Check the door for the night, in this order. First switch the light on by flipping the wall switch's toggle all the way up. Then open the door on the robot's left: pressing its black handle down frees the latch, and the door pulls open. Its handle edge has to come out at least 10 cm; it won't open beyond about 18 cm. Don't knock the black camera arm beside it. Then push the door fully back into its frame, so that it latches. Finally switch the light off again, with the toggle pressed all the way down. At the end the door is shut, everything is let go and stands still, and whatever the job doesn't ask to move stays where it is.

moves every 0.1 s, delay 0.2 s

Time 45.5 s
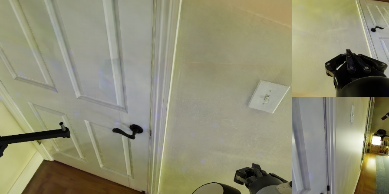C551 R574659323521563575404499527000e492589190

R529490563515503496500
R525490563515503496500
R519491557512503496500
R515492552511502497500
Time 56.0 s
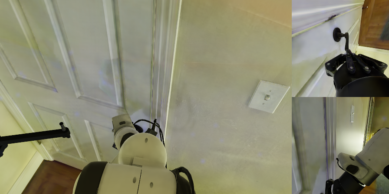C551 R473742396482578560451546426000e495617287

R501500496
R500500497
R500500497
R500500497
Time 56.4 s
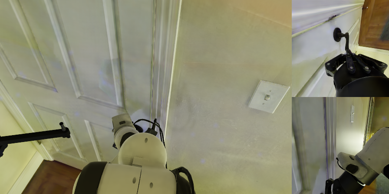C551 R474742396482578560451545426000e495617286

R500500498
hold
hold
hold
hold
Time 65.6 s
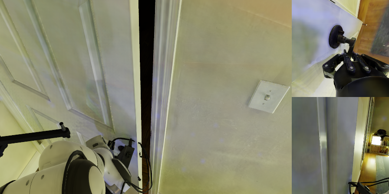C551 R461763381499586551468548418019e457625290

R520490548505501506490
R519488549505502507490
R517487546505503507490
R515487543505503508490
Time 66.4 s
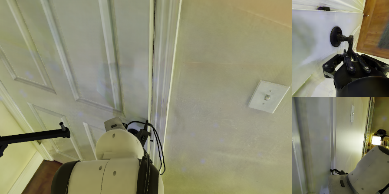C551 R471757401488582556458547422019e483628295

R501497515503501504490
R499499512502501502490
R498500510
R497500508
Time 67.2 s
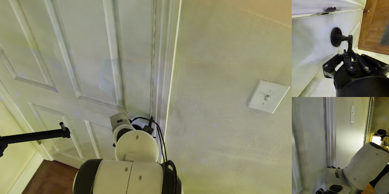C551 R472755404485581557456546423019e491629295

R496500507
R496500507
R496500507
R496500507
R496500507
R496500507
R496499505502501501529
R495498503502502501529
R495494499502502502529
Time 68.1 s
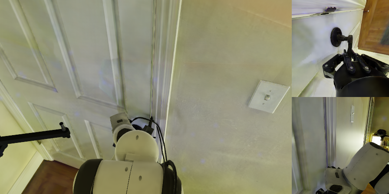C551 R472755404485581557455546423019e491630295

R495491492502501502521
R497483484501501502512
R500476478
R504463461496498496500
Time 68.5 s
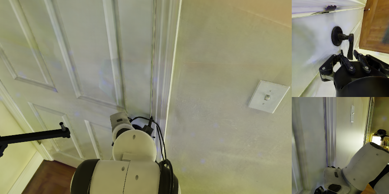C551 R472754406485580559453546425048e490628294

R506451447491495490500
R519440434489492485500
R531431426488490482500
R546429424491489482500
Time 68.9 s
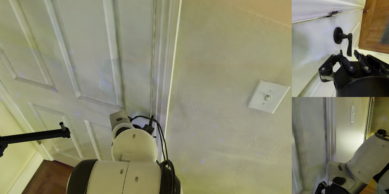C551 R474745400488583555456545423048e492619287

R555433423493488483500
R558442427496488485500
R557449431498488487500
R553457439499489488500
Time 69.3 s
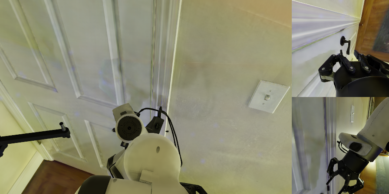C551 R487726389496586551466547419048e499603272

R549462445500490489500
R545468451501492490500
R542472456501493491500
R542474459502494491500
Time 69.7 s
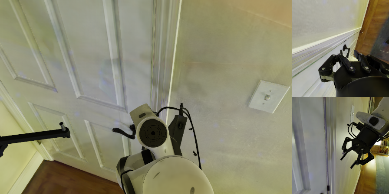C551 R506709378500584554474552419048e505593253

R543475462503494491500
R550473464504495491500
R555471465506495491500
R559466469509496492500
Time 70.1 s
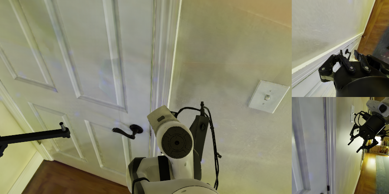C551 R522697370504580559479559422048e508589238

R560462472511496493500
R559458476514496494500
R559454480516497494500
R558451485518499494500
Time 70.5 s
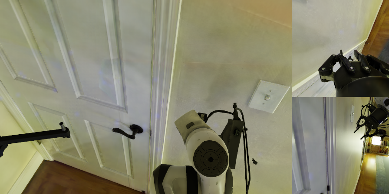C551 R545684363512574566482567428048e512589224

R557450489519500493500
R554451493519502492500
R552453496519504491500
R543460498517504491500
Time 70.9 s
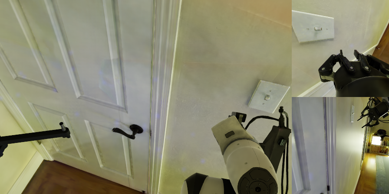C551 R571664357520556580482582446048e520594212

R535467501514505491500
R521477504510503492500
R513484507507502494500
R503494507503501495500
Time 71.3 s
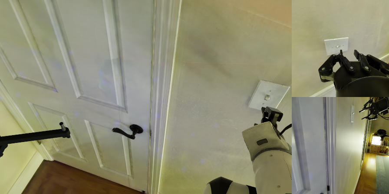C551 R587651355529539587483592464048e523596210

R498500506501500496500
R493505505499500496500
R492507504498500496500
R492507504498500496500
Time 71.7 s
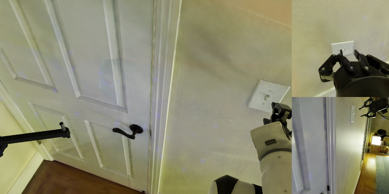C551 R589647356531535589484594469048e524596211

R492508504497499496500
R492508503497499496500
R493507501497500497500
R496506499
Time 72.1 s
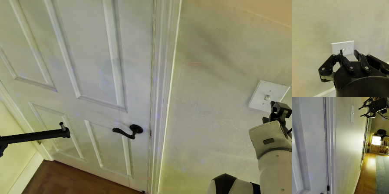C551 R589647357531534589485594469048e523596212

R498504498
R500502498
hold
hold
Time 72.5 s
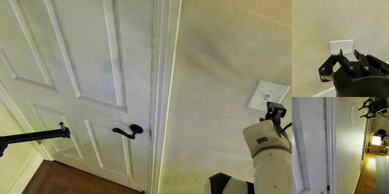C551 R587649357532536588488593466048e521594215

hold
hold
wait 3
R502500509
R505501519
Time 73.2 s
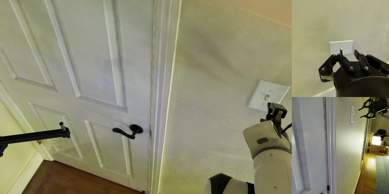C551 R588649357533536587488593466048e521594215

R508501525
R510500529
R509498526
R509497521
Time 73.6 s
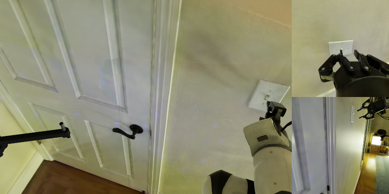C551 R589650361532536588487593467048e522595218

R508497514
R507498509
R506499507
R505500506
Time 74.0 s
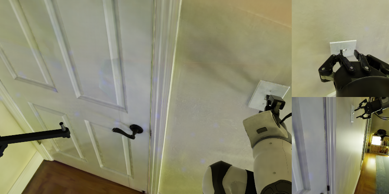C551 R589650364532535588487594467048e524596221

R504500506
R503500505
R503502504
R502505503
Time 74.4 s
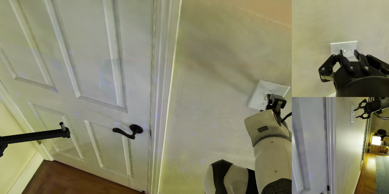C551 R590650365532535588487594467048e524596222

R501507502
R500509501
R499510499
R499510497
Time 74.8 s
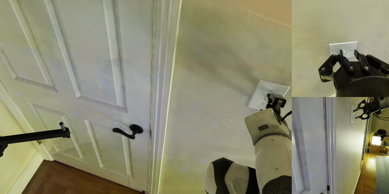C551 R591652366532536588487593466048e525597223

R498512495
R497515494
R496519492
R495522490e504503497
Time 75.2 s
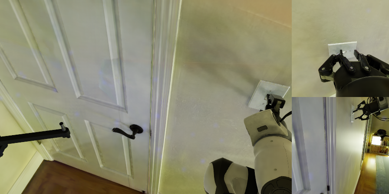C551 R591652367532535588488594467048e526597224

R494524488e505503496
R493525487
R490525483
R488522479
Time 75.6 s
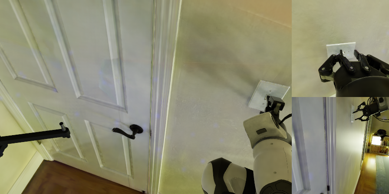C551 R592654366533534588488594468048e527598224

R485517468
R481513459
R479506454
R478499453
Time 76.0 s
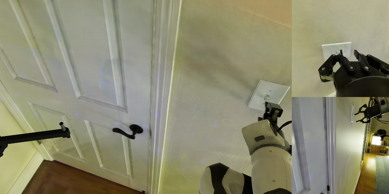C551 R591658362532535588487594467048e527598221

R480498461
R481499470
R483501481
R485501489
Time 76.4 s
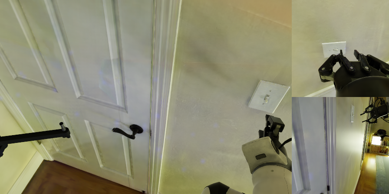C551 R588658351532535588489594467048e524596213

R487501493
R489501494
R490500493
R490500493
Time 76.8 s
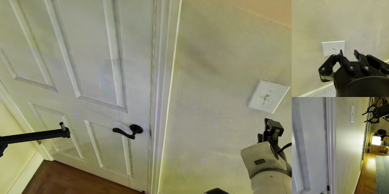C551 R587658349532536588488593466048e523596210

R492501493
R495502495
R498501498
hold
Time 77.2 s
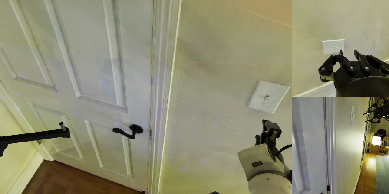C551 R584658348531535588488593467048e521595210

hold
R501498501
R501498501
R501498500
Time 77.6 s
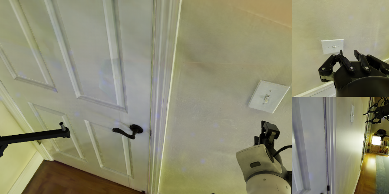C551 R584658347532536588487593466048e519594211

R501499500
R501499501
hold
hold
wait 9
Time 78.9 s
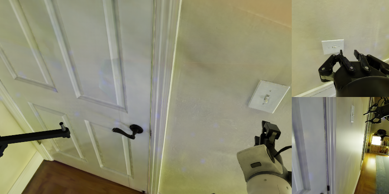C551 R584658347532536588487593467048e520594211

hold
hold
hold
hold
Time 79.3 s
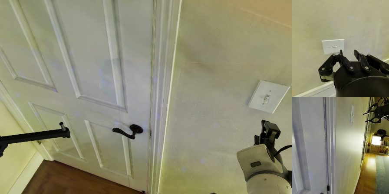C551 R584658348532535588487594467048e520594211

done
